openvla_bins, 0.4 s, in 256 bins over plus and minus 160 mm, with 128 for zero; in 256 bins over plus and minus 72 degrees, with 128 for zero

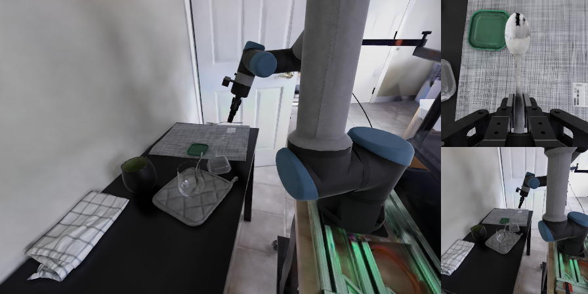R 46 -130 822, -28 83 48, 11 -46 88, 9. Camera 467, -6 -84 -54

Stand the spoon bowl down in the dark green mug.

69 137 68 115 153 126 1
